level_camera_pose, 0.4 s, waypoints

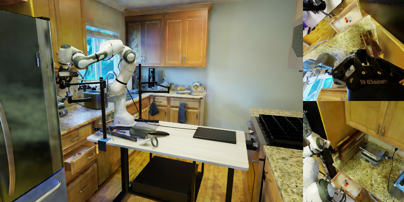R -712 206 1568, -31 88 36, -78 -2 -63, 33. Camera 578, 0 20 98, 100 0 0
R322552642469588536422498437033

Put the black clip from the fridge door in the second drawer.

R318588649479590537424509435000
